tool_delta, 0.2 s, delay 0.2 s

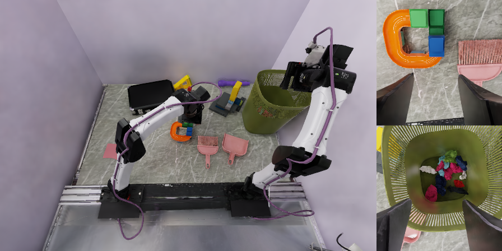R 442 481 496, 11 62 77, 99 -1 -14, 69. L 23 694 442, 5 91 42, 99 0 -11, 60. Camera 858, 2 86 52, 100 -2 0

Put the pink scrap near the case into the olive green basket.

R500500500500500500501 L497500504501499500501
